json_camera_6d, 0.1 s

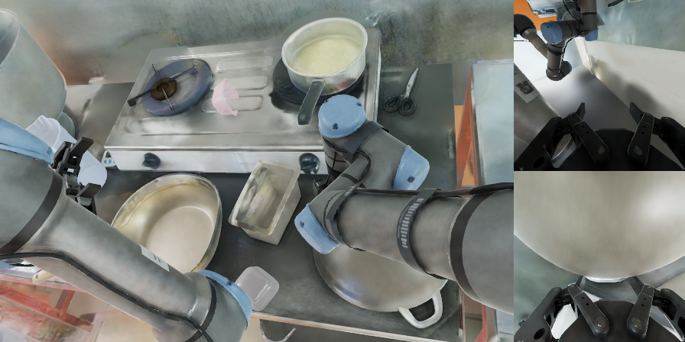R 209 51 942, 24 47 85, -92 40 3, 87. L -265 -16 666, 71 -55 -44, -32 -81 49, 87. Camera 843, -27 -55 -79
{"right": {"position": [0.209, 0.051, 0.942], "rotation": [0.325, 0.788, -0.523, -0.916, 0.400, 0.034], "gripper": 0.087}, "left": {"position": [-0.265, -0.016, 0.666], "rotation": [0.624, 0.208, 0.753, -0.324, -0.808, 0.492], "gripper": 0.087}}

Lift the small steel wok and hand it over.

{"right": {"position": [0.210, 0.050, 0.942], "rotation": [0.325, 0.788, -0.524, -0.916, 0.400, 0.034], "gripper": 0.084}, "left": {"position": [-0.265, -0.016, 0.666], "rotation": [0.624, 0.208, 0.753, -0.324, -0.808, 0.492], "gripper": 0.083}}
